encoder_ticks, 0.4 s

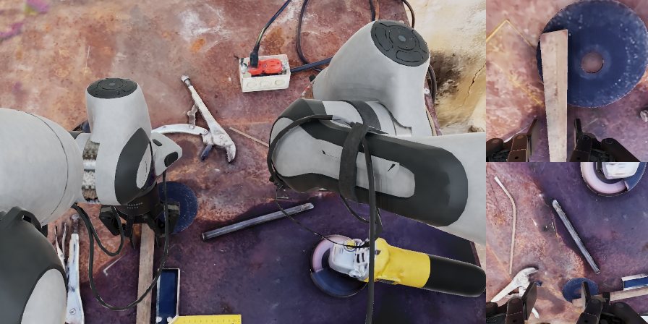R joints 51 -5 -29 -140 22 147 113, 471 -57 188, 10 29 -95, -95 31 0, 56. L joints -12 18 -1 -134 -4 135 -8, 415 186 21, -30 1 -95, -4 -100 0, 44. Camera 72 33 968, 46 -3 -89, -8 -100 0
2631,1997,1723,451,2296,3720,3332,56,1911,2254,2039,518,2007,3579,1959,44

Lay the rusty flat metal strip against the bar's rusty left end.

2631,1997,1723,451,2296,3720,3332,56,1915,2173,2042,579,2014,3439,1955,44
